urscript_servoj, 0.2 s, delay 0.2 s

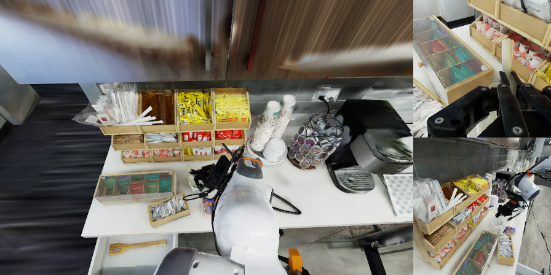R joints -14 9 -2 -137 89 115 36, 553 53 179, 45 81 -37, 87 -49 -1, 9. Camera 160 -2 943, 61 0 -79, 1 -100 1
servoj([-0.2432, 0.1590, -0.0409, -2.3878, 1.5451, 2.0158, 0.6260])
rq_move(230)

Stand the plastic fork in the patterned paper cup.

servoj([-0.2676, 0.3103, -0.0433, -2.3240, 1.5863, 1.9806, 0.5182])
rq_move(255)
